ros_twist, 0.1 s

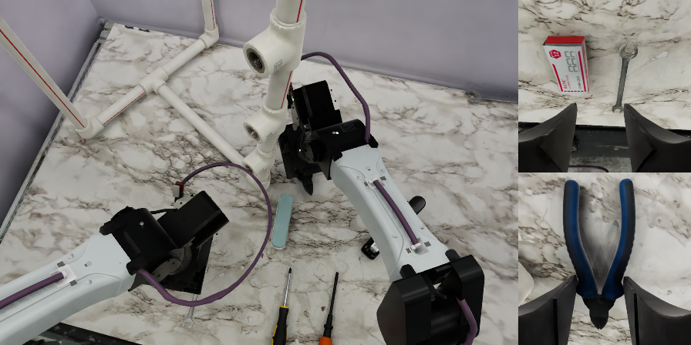R 476 -19 34, 38 21 -90, 48 -88 -1, 49. L 193 157 57, 10 2 -99, 5 -100 -2, 50. Camera 150 5 746, 37 8 -92, 22 -97 1

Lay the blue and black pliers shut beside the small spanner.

right_twist: {linear: {x: -0.090, y: -0.094, z: 0.057}, angular: {x: -0.06, y: 0.06, z: 0.45}}
right_gripper: {position: 0.006}
left_twist: {linear: {x: 0.024, y: 0.132, z: 0.059}, angular: {x: 0.02, y: -0.13, z: -0.02}}
left_gripper: {position: 0.050}
